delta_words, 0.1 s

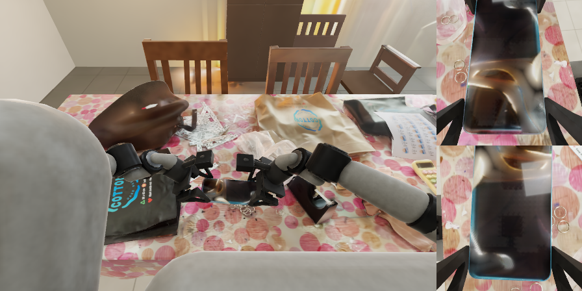R 96 525 334, -49 87 3, 7 0 100, 77. L -30 526 346, 71 70 -5, -8 1 -100, 77. Base. Camera 657, 0 71 70, 100 0 0

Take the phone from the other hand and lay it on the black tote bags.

R left 1 near 2 tipaway 0 open 12 L left 1 down 3 near 2 tipleft 1 close 14 B500500500
